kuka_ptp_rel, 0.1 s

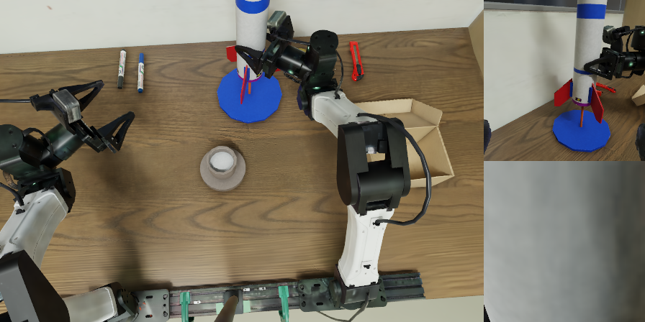R joints 5 126 85 43 -50 -1, 573 -72 239, 57 82 1, 82 -57 1, 68. L joints 16 86 43 49 66 -5, 395 210 288, 66 -75 2, -75 -66 0, 93. Camera 54 -25 835, 34 -2 -94, -7 -100 0

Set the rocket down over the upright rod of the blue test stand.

R: PTP_REL {A1 -0.05, A2 -0.38, A3 -0.23, A4 1.25, A5 -0.03, A6 0.09}
R: GRIP(26.9)
L: GRIP(94.1)
